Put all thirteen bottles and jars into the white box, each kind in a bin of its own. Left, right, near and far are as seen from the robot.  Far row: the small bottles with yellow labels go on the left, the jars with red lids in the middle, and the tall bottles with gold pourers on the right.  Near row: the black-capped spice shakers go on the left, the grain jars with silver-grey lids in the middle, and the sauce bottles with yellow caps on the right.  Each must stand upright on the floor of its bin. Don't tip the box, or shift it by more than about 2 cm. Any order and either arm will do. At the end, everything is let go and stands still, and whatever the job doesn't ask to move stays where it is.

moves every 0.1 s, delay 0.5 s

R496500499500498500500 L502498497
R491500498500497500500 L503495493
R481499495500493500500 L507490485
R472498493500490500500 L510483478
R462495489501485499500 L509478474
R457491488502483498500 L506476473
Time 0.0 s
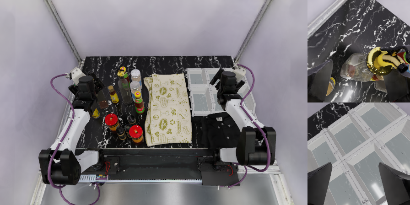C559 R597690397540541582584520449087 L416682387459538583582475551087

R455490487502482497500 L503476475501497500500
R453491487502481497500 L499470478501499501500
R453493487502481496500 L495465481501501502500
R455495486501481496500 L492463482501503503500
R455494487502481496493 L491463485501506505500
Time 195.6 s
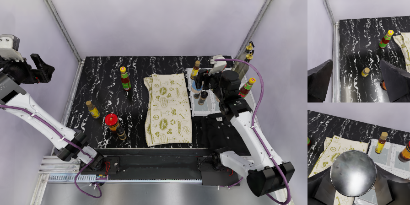C559 R558656382470521593595500530059 L396617362510529595600499490087

R545560511484510498490
R543564517485510499490
R539563520487509499490
R534559523488507500490
R530554523490506500490
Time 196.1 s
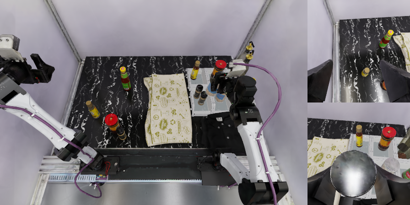C559 R577656378489521597599501512059 L396617362510529595600499490087

R521545519491504499490
R518542517492503499490
R516541515492503499490
R518544516491504500490
R518546514490504500490
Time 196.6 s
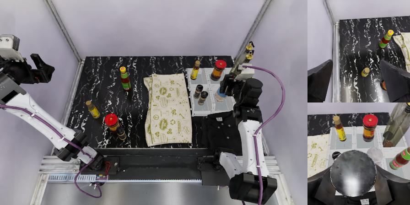C559 R591666380501527596600502499059 L396617362510529595600499490087

R517547513490504501490
R516546512490504501490
R516545512490504501490
R514544511490503501490
R514544510490503501490
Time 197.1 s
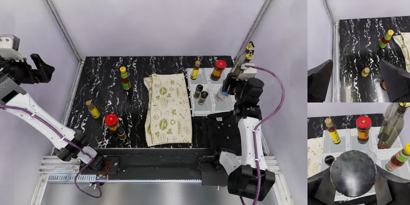C559 R595667383504525597600501496059 L396617362510529595600499490087

R514544509490503501490
R512544509489503501490
R510543508489503501490
R509543508489502501490
R509542507489502501490
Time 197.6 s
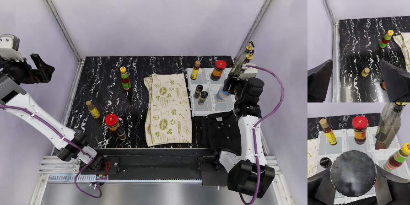C559 R597669385506525597600501493059 L396617362510529595600499490087

R508542507489502501490
R508540506489502501490
R506530503492502501490
R505515501496502500490
R504502500
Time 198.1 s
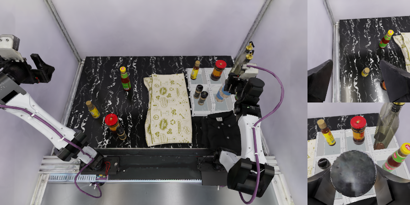C559 R598670385507525597600501492059 L396617362510529595600499490087

R502497501
R501497501
R500497501
hold
hold
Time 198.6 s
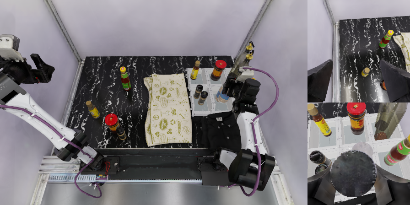C559 R600681386508534594600501491059 L396617362510529595600499490087

hold
R502503502
R505508504502499499490
R505518504
R504529504502499499490
R499537503
R497537504
R498530505503498499490
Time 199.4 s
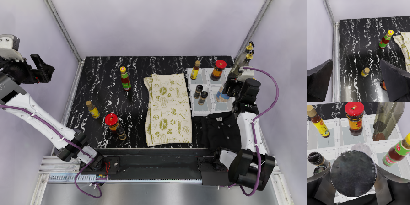C559 R601680387509533594599501490059 L396617362510529595600499490087

R498524506505498499490
R498519505505498499490
R497516504504498499490
R496519502502498500490
R496524500
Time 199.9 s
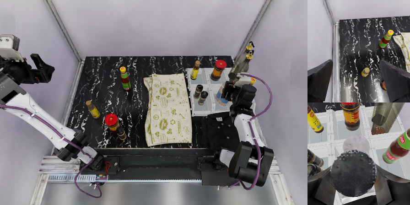C559 R602694387511535593599500489059 L396617362510529595600499490087

R494526494496498502490
R493527488490498504490
R493516490491498503524
R493515490492498503524
R493515490492498503523
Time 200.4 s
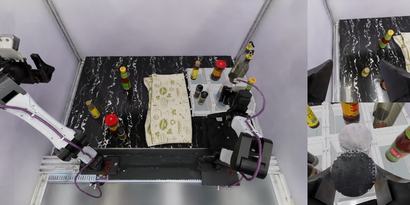C559 R603703388511533594599500489059 L396617362510529595600499490087

R494516490491498503500
R493517491491498503500
R494517491491498504500
R494516491492498503500
R494502491495498502500
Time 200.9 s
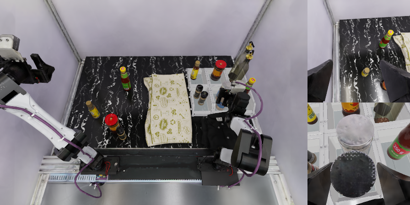C559 R602705387511534594599500489082 L396617362510529595600499490087

R496488491498499501500
R497472488502500500500
R498462486504500499500
R497465478502501500500
R496471472499502501500
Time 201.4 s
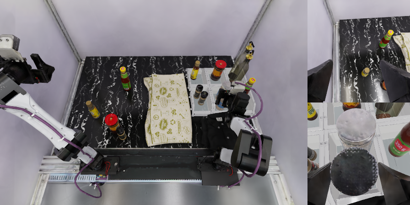C559 R602708386509538592599501490082 L396617362510529595600499490087

R489479469496501502500
R484485469494501503500
R473493477493499503500
R464499486493497503500
R457507496492495503500
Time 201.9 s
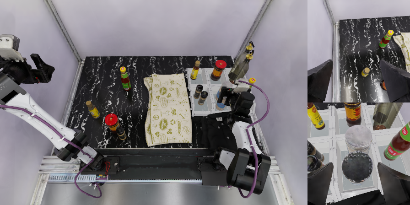C559 R601690381510528595599499489082 L396617362510529595600499490087

R459509503493496503500
R463509507494498503500
R465509511496498502496
R465507514497498502500
R465504516499498502500
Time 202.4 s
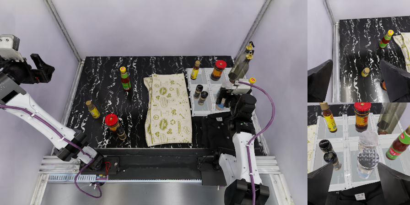C559 R588680373503525597600498498082 L396617362510529595600499490087

R463499518502498502494
R462495520504498502494
R461494520504497503500
R461492521505497503494
R460491521505497503495
